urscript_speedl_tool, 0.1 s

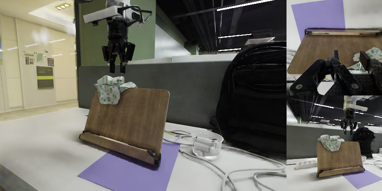R -96 -26 530, -2 100 -3, -85 0 52, 48. Camera 298, 0 12 99, 100 -2 0

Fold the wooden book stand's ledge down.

speedl(in_tool([0.020, -0.031, 0.138, 0.00, 0.00, 0.00]), a=5)
rq_move(232)
